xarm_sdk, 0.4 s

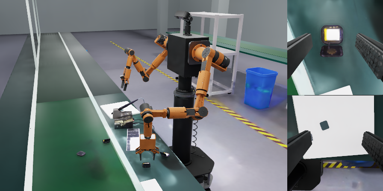R 378 -399 186, 25 2 -97, -1 -100 -2, 72. L 485 484 60, -11 -33 -94, -95 31 1, 65. Camera 938 1681 912, -32 -88 -34, -94 34 0
right.set_servo_cartesian([377.9, -398.9, 185.9, -178.7, -14.7, -0.8])
right.set_gripper_position(848)
left.set_servo_cartesian([485.4, 483.5, 60.0, 179.6, -20.2, -107.8])
left.set_gripper_position(761)

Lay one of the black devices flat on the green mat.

right.set_servo_cartesian([376.0, -397.7, 185.0, -178.6, -14.7, -0.7])
left.set_servo_cartesian([488.4, 466.7, 22.1, 179.7, -20.2, -108.1])
left.set_gripper_position(790)
